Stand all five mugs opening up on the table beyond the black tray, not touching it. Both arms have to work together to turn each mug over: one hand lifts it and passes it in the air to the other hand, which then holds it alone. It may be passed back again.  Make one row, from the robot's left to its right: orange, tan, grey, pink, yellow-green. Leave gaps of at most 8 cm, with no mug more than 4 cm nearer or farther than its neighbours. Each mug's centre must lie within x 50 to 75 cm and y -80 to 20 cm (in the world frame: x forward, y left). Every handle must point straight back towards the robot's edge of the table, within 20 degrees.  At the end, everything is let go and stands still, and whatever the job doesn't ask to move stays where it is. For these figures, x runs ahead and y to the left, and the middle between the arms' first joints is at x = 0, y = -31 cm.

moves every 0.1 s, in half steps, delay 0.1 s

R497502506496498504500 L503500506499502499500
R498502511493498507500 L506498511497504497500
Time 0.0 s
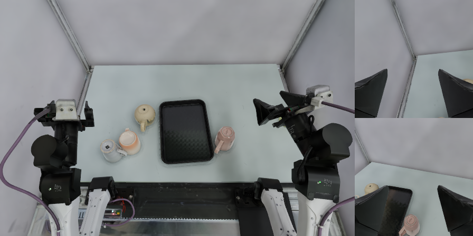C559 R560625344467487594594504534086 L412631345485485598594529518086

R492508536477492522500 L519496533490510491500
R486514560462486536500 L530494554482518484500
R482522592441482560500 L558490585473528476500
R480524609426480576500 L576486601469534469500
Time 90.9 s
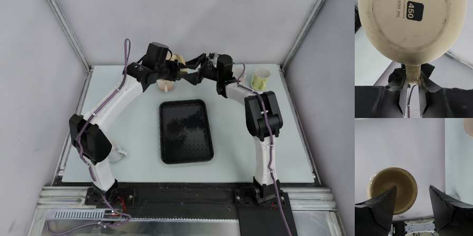C559 R494676419411508545502599487057 L501659403544559568514421560015

R467508495500506494500
R471502493501506496500
R474498490
R475496489
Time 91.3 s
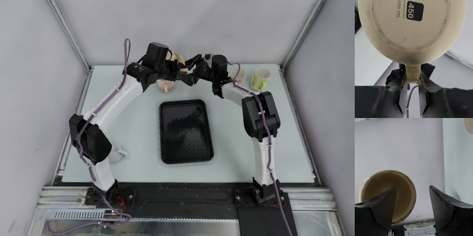C559 R491678420413511548504599485057 L501659403543559568514421560015

R479492487
R481490485506496500500
R482490484506496500500
R482490484506496500500
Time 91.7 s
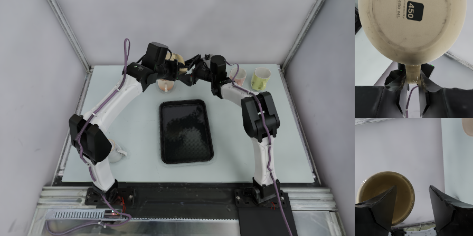C559 R490678420414512550504599484057 L501659404543559568514421560015

R482490484506496500500
R485490484506494500500
R485490484506494500500 L503498497
R486490482506494500500 L503498497
R488490484506494500460
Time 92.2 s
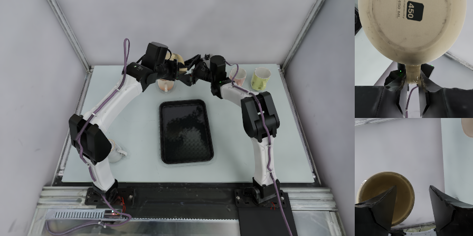C559 R490678420414512550504599485057 L500659404543559568514421560015

R488490484504494501460
R492490488504494501460
R506490497501498501481 L504496501
R508490497501498501487 L504494501
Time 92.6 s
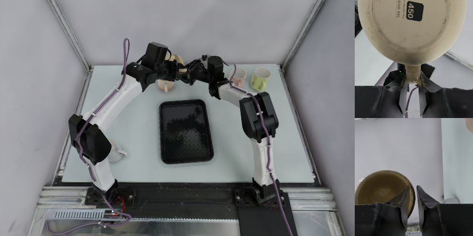C559 R487678418413511549506599487009 L500659403542560568515422561015

R508490500500498503492 L506494503
R508490500500500503492 L506494503
R508492500500500503492 L506494503
R508492500 L504494504
R508492500 L506494503
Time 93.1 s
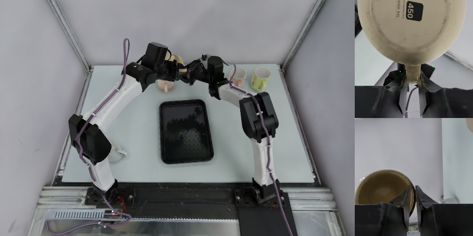C559 R487678418413511549505599487009 L500659403542560568514422561015

R507492498 L504494504
R507492498 L503494503
R504494498 L503496503
R501494499 L503496503
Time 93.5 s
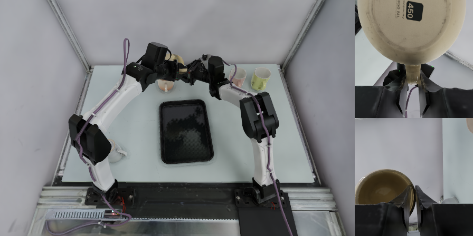C559 R488678418413510549505599488009 L500659403543560568514421560015

R500496497
hold
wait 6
L499500501500500500533
L499500501500500500533
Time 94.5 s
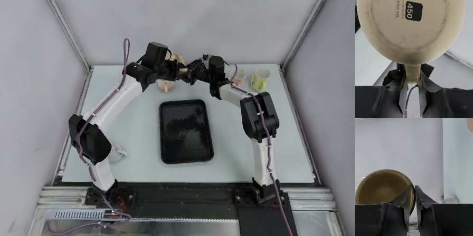C559 R488678418413511548505599487008 L501658404544558568513420559017

L499504499499500501530
R505488515507506501494 L491534486485498508500
R510486519511508499494 L489538485485498508500
R510484519511508499494 L489538485485498508500
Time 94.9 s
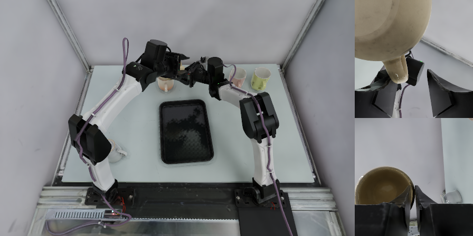C559 R487679415411513544505598482007 L502654405546553572512417554047

R510484519511508499494 L489538485485498508500
R510484519511508499494 L489536482485498508500
R508484518510506501494 L490532481485498508500
R505484512507506501494 L489518471486498506500
R502484510507502501494 L489502461489498503500
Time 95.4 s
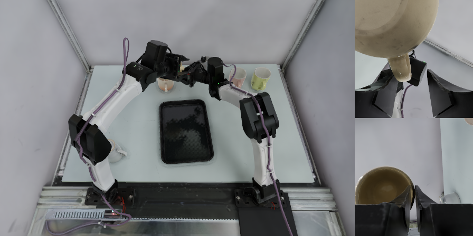C559 R487680416412513546506598484007 L502656404545556570513418556047

R502484507506502503494 L480486444490498505500
R500484506506500503494 L472468429493496505500
R502492507506502500494 L445476418489492512500
R503500511507502495494 L422494413485488519500
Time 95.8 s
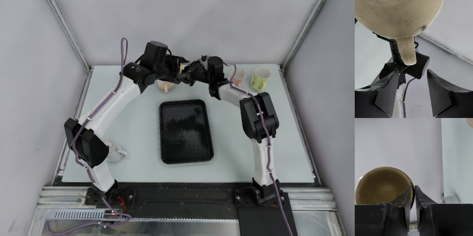C559 R487678417413512547506599486007 L500649396545555570513418556047

R514520526516508482494 L384540414476482532538
R523538543525514472494 L357582414468478544538
R545562567536522451494 L331618415460476553528
R561586585540528434494 L315636419458474559500
